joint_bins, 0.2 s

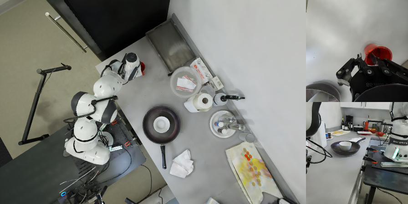R joints 37 39 -4 -112 2 150 91, 514 334 69, 0 0 -100, 86 50 0, 40. Camera 424 -24 1433, 5 5 -100, 84 -55 1

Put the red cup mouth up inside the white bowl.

128 128 128 127 128 128 128 104
